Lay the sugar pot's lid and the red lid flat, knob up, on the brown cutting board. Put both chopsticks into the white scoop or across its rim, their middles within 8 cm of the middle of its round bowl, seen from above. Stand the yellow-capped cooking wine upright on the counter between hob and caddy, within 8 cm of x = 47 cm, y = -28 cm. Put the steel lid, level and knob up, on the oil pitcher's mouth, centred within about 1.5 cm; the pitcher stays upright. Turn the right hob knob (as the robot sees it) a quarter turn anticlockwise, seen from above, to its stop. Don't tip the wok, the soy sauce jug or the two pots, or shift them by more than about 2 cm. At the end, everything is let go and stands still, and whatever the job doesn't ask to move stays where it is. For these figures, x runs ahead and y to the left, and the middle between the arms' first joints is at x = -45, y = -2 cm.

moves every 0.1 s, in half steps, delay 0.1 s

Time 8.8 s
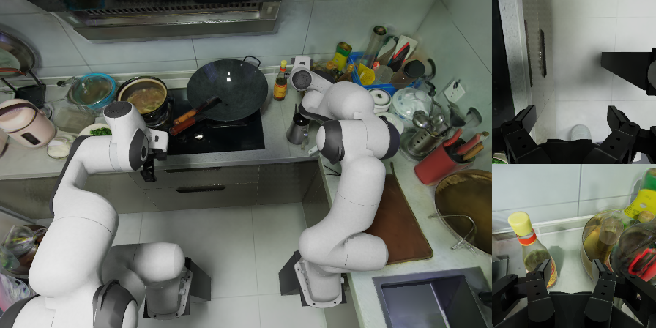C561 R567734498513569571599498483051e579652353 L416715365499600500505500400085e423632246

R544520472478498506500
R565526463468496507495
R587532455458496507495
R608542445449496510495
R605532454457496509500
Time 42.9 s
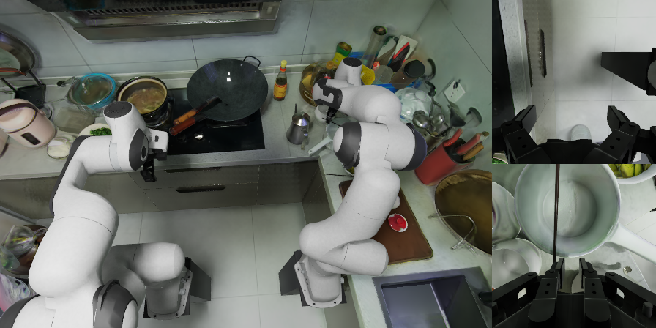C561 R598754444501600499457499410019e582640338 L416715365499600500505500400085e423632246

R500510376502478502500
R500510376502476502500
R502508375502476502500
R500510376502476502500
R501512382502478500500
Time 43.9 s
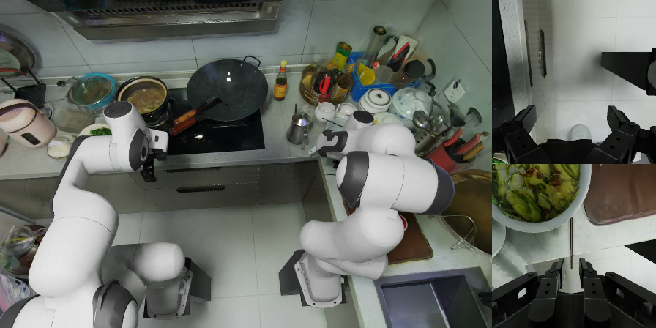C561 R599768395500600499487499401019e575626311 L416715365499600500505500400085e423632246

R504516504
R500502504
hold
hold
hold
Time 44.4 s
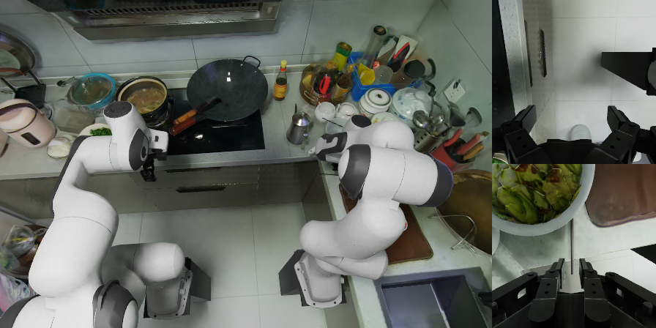C561 R599770395500600500487500401019e578628316 L416715365499600500505500400085e423632246

hold
R498522500
R496542502
R496566502
R498568504
R502556504
R502546504
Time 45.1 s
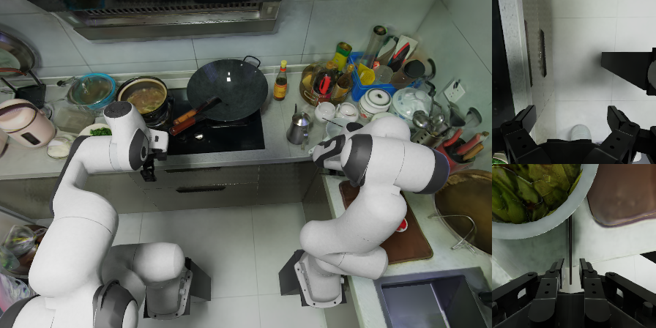C561 R598783395500600499487499401019e582631325 L416715365499600500505500400085e423632246

R502532504
R502524502
R502512502500498500481
R502506502500498500481
R500502502500500500484
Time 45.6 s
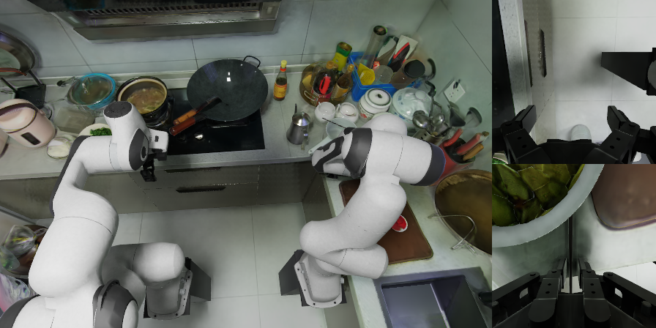C561 R599788395500600499488499401006e584634330 L416715365499600500505500400085e423632246

R500502502500500500494
hold
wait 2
R501492488
R498480478
R497464456
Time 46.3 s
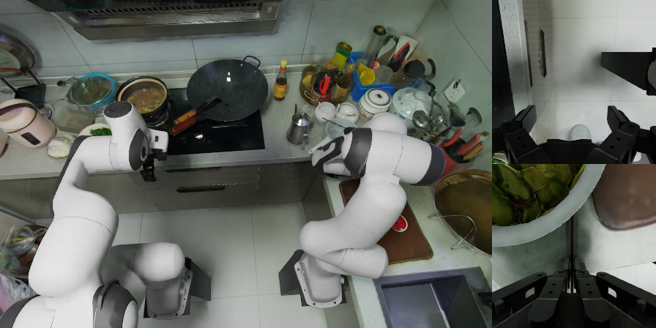C561 R599787394501600499488499401004e583633327 L416715365499600500505500400085e423632246

R494454444
R492434450
R493416466
R496386494
R496374506
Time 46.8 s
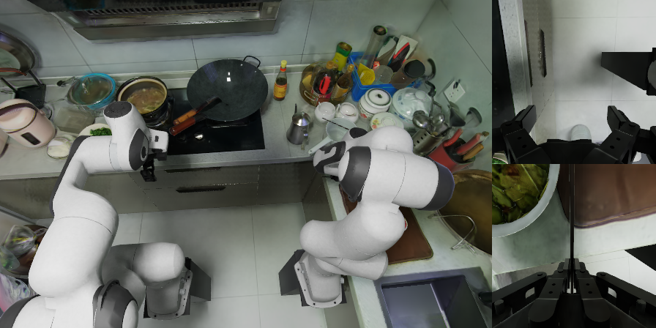C561 R598769385501600500488500401004e576626312 L416715365499600500505500400085e423632246

R496402554500510502496
R495436595500520504496
R496484627498524504496
R498500631498524502496
R498500629500524500496
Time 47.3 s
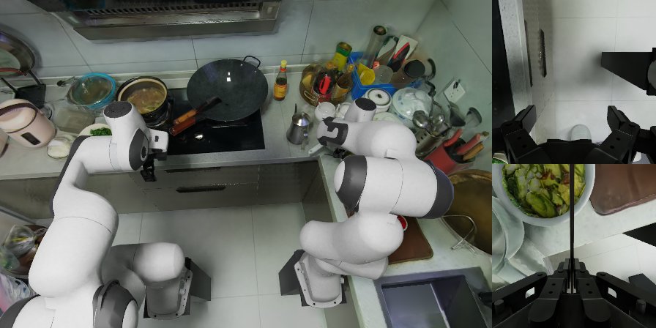C561 R598755408499600500472500404004e575627312 L416715365499600500505500400085e423632246

R496496629500526500496
R498496625498524502496
R500498620498522502496
R500498604500520502496
R499496592500516500496
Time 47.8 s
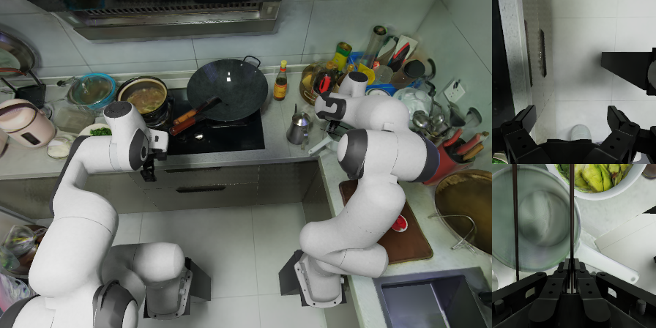C561 R597755439498600501452500412004e582636333 L416715365499600500505500400085e423632246

R497512560500510500496
R499530540498506500496
R501538512
R500526506
R498506500
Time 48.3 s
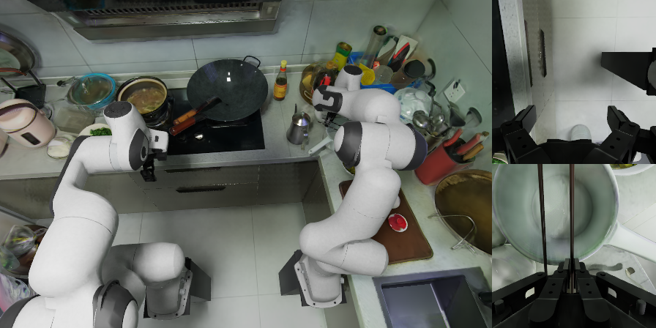C561 R597762448497600500448499415004e584643343 L416715365499600500505500400085e423632246

hold
R500496502
R500496500
R498496500
hold
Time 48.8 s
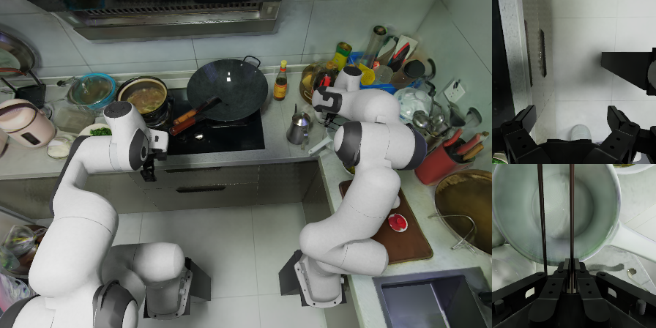C561 R597762448498600500448499415004e584643344 L416715365499600500505500400085e423632246

hold
hold
hold
R500498500500500500515
R500496500500500500515
R500498500500500500514
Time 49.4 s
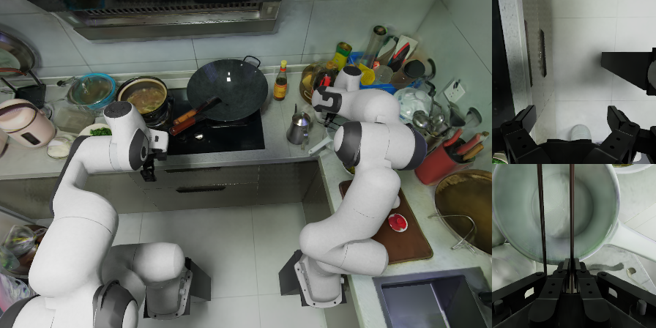C561 R597761448498600501448499415015e584643343 L416715365499600500505500400085e423632246

R500498500500500500505
hold
hold
R500476498
R498450496
R482442469505486488500
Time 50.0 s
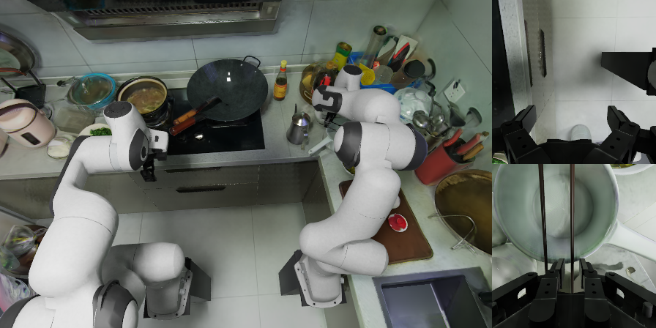C561 R597757448498600501448500415019e582640339 L416715365499600500505500400085e423632246

R464456447508470477500
R446482422513460467500
R447486418515458465500
R451484420515456463500
R448486422515456463500
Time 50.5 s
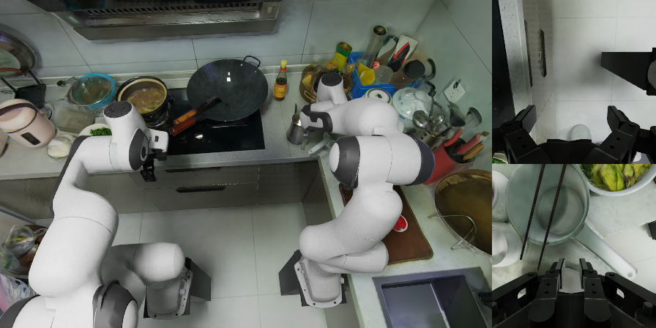C561 R585749431523596514484518403019e574630322 L416715365499600500505500400085e423632246

R441490436515456463500
R437496445515456463500
R414502457514462469500
R393508462514466473500
R376518480510470475500
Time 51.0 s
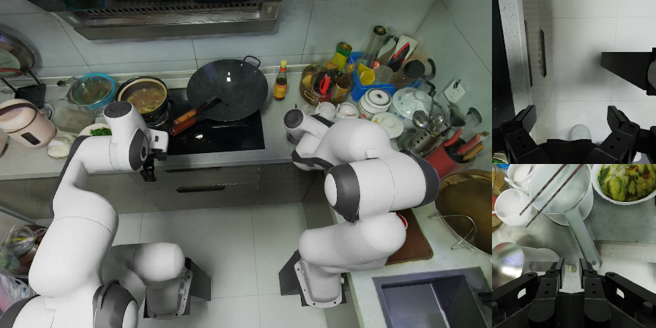C561 R564748417540584538528528408019e567625309 L416715365499600500505500400085e423632246

R375524496510472475500
R374530510510472477500
R375530512510472477500
R374530508510474477500
R372528508510474477500
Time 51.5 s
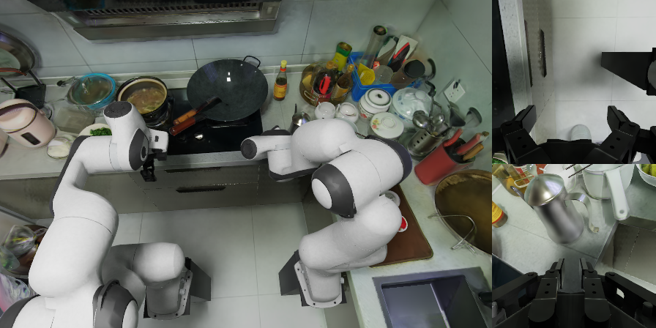C561 R532755416544570556557526422019e558629318 L416715365499600500505500400085e423632246

R370530510510472477500
R372530510508472477500
R372530510508474477500
R372530508508474475500
R370530508510472475500
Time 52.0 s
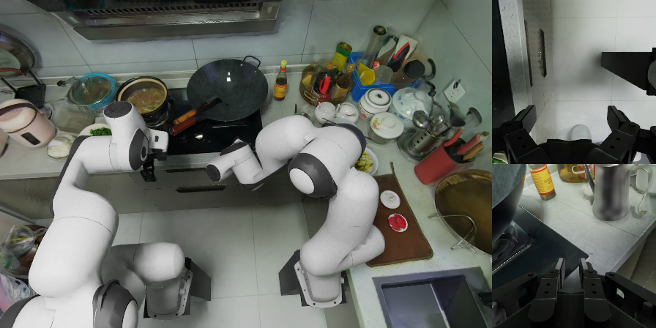C561 R498762418541556572580516442019e545640333 L416715365499600500505500400085e423632246

R370530508508472477500
R373530512508472477500
R373528516508474477500
R372528526509478481506
R372526532505484486506
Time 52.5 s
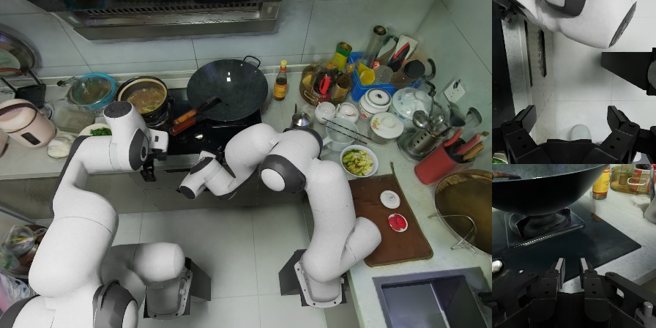C561 R465769420531542585593503465021e527658341 L416715365499600500505500400085e423632246

R379522544503492492516
R386520549500498496512
R403518546500500498517
R419516541500502500508
R444510529500502498511
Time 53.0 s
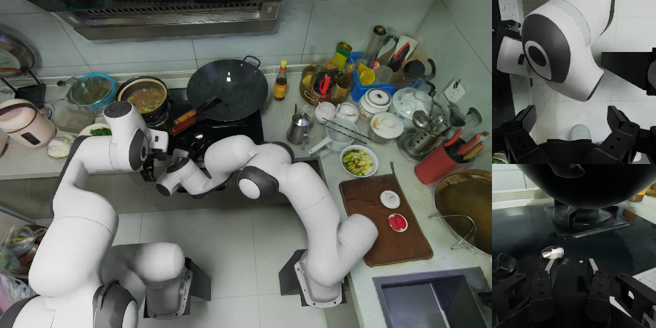C561 R439774430529540587595501469045e514677344 L416715365499600500505500400085e423632246

R456508522
R479506510
R494504502
R504504498
hold
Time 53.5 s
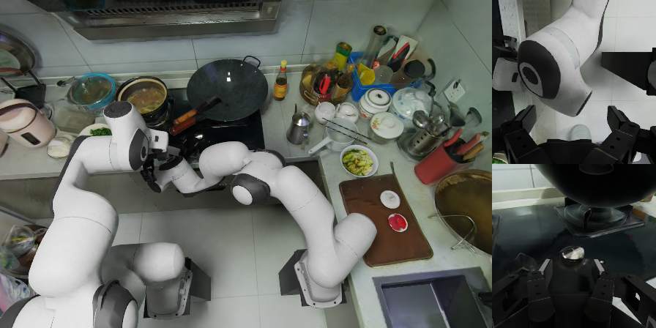C561 R433775433529540587595500468049e510686343 L416715365499600500505500400085e423632246

hold
hold
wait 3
R506510522
R511522543
R515534565
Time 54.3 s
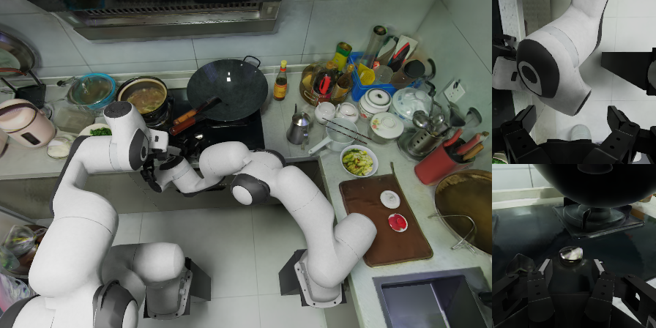C561 R435776437530540587595499468049e510688344 L416715365499600500505500400085e423632246

R516538571
R513528561
R510522549
R505516534
R504512526
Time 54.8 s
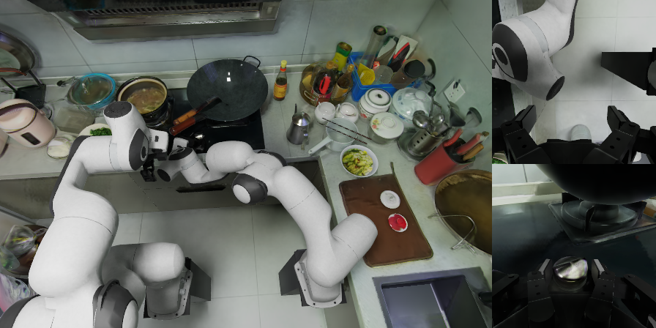C561 R439783450530540586595499468049e511696348 L416715365499600500505500400085e423632246

R501508514500500502460
R498504506500500502460
R498502500500500500460
R500502500500500500464
R500502500500500500464
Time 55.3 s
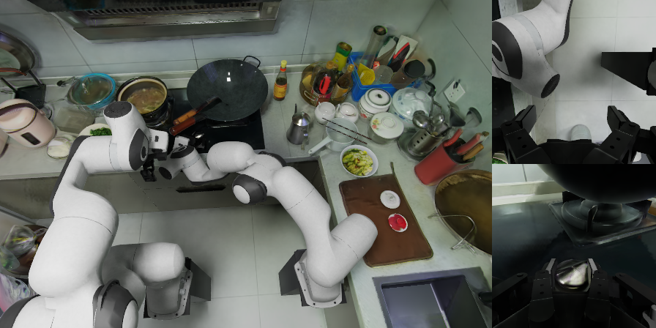C561 R439784452530541587595500468036e512698348 L416715365499600500505500400085e423632246

R500502500500500500464
R500502500500490500490
R498502500500480500490
R498502500498462500490
R496502500498452500490
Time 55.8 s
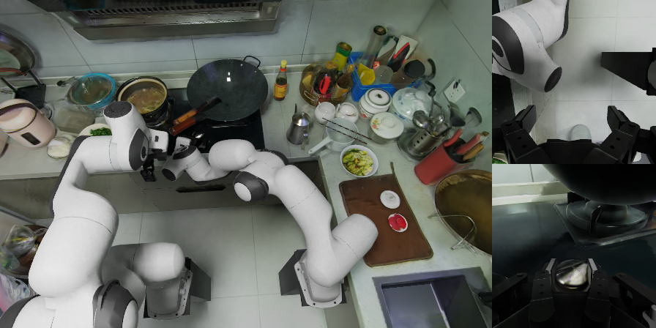C561 R439784452519540590598500479036e514693350 L416715365499600500505500400085e423632246

R496502500498444500490
R496502500500442500490
R496502500500446500490
R496502500500450500490
R496502500500460500490
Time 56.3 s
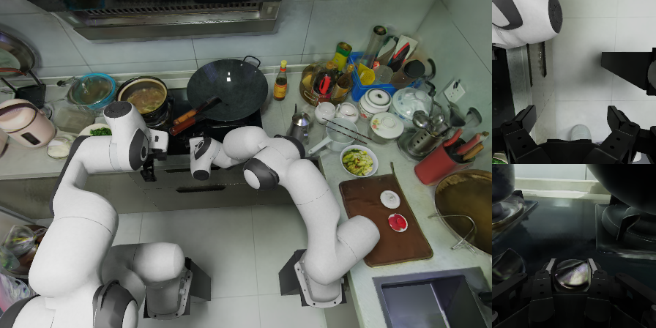C561 R438784452476541588597500526036e523680353 L416715365499600500505500400085e423632246

R496502500500466500490
R496502500500476500490
R498502500500482500490
R498502500500490500490
R498502500500494500490
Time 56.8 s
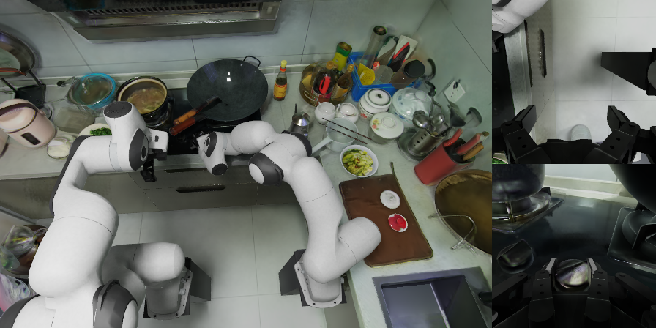C561 R438784452459541582589500545036e526679355 L416715365499600500505500400085e423632246

R498502500500500500514
R498502500500502500513
R498502500500512500513
R500502500500520500507
R502500502500534500500
